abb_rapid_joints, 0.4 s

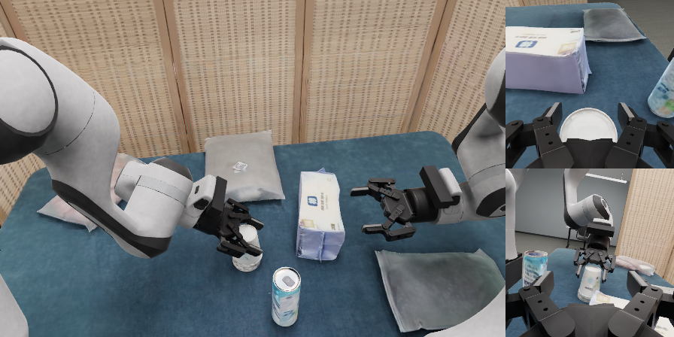R joints -22 29 -8 -127 64 76 145, 423 -217 178, -1 100 0, 99 1 16, 85. L joints 28 26 -39 -136 -65 136 101, 439 4 88, -10 -82 -57, -99 12 0, 66. Camera -90 30 771, 75 -3 -66, -7 -100 -3
T_ROB_R: MoveAbsJ [-21.5,29.2,-7.8,-127.4,64.4,75.6,145.2], vmax, fine, tool0;
T_ROB_R: g_MoveTo 84.8;
T_ROB_L: MoveAbsJ [28.3,26.0,-39.3,-135.8,-65.1,136.0,100.6], vmax, fine, tool0;
T_ROB_L: g_MoveTo 65.5;

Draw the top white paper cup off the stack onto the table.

T_ROB_L: MoveAbsJ [28.1,25.7,-39.3,-135.8,-64.7,136.2,99.9], vmax, fine, tool0;
T_ROB_L: g_MoveTo 50.8;
